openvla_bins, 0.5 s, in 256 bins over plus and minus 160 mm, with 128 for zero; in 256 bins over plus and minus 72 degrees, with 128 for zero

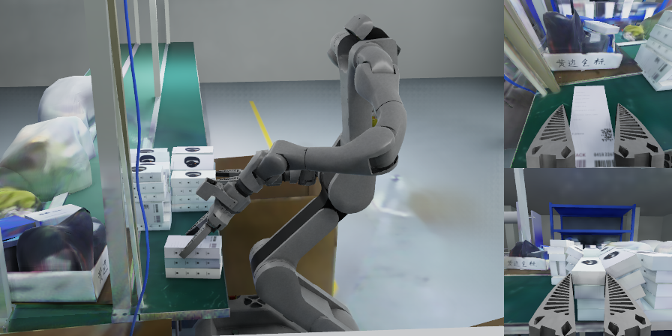R -128 38 2159, -100 7 -7, -9 -35 93, 76. L -193 225 1724, -68 68 28, 4 -34 94, 119. Camera 896, 0 -94 -34

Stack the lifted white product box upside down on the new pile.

145 116 104 115 117 119 75 130 88 126 147 121 132 254
